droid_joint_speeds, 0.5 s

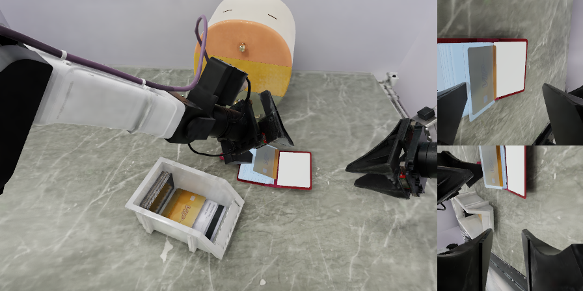R joints -23 82 44 -31 -50 12, 277 -278 108, 51 62 -60, -18 -60 -78, 39. L joints -43 126 84 5 15 -53, 366 -134 65, 39 -71 -58, -13 -67 73, 91. Camera -14 -20 501, 66 -1 -75, 1 -100 3

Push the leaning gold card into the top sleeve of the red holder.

[0.00, 0.00, 0.01, -0.01, 0.01, -0.01, 0.57, -0.20, 0.25, 0.36, -0.16, -0.22, -0.08, 0.00]
